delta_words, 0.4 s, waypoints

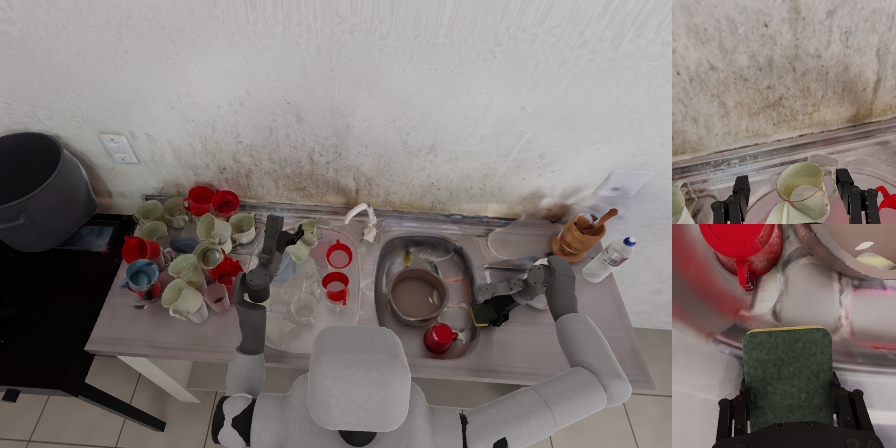R 506 1191 494, -31 95 -2, -8 0 100, 59. L -128 1009 699, 22 26 94, 97 -1 -23, 72. Camera 1316, 2 82 57, 100 -2 0

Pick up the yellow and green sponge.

R left 5 up 39 away 1 tipaway 0 close 8 L right 21 down 3 near 18 tipnear 5 cw 3 tipright 8
